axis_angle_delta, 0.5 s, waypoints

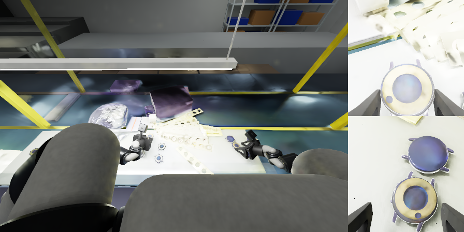R 440 -328 36, 58 45 -68, 60 -80 -2, 61. L 490 218 54, 77 -27 -58, -34 -94 0, 47. Base. Camera 63 59 685, 70 1 -72, 0 -100 -1

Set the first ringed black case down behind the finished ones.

right position: 0.3 0.0 0.2; rotation: -0.12 -0.97 0.19 0.3; gripper: 6.3
left position: 0.4 0.6 -2.2; rotation: -0.09 0.00 1.00 2.0; gripper: 4.2
base: 0.0 0.0 0.0
